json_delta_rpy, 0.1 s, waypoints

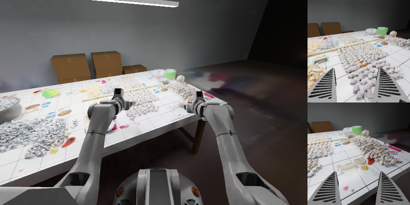R 506 -221 93, 88 2 -47, 1 -100 -2, 119. L 513 213 119, 91 -3 -42, -3 -100 0, 119. Base. Camera -240 25 558, 86 0 -51, 0 -100 0

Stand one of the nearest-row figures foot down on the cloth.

{"right": {"position": {"x": 0.0, "y": 0.0, "z": -0.2}}, "left": {"position": {"x": 0.0, "y": 0.0, "z": -0.1}}, "base": {"forward": 13.1, "left": 14.4, "turn_left": -1.8}}
